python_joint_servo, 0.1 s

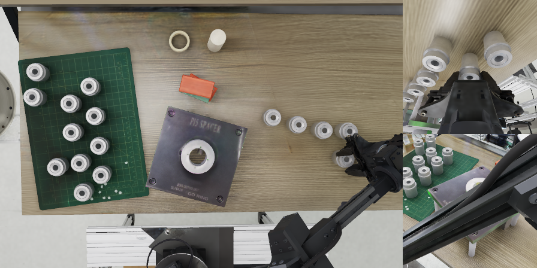R joints -57 45 -28 4 97 3, 218 -321 52, -19 34 -92, -87 -49 0, 31. Camera 311 2 866, -5 -5 -100, -1 -100 5
arm.servo_j([-0.999, 0.783, -0.490, 0.064, 1.690, 0.044])
arm.gripper.move(0.031)

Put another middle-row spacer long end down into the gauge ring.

arm.servo_j([-0.998, 0.776, -0.495, 0.064, 1.694, 0.045])
arm.gripper.move(0.000)
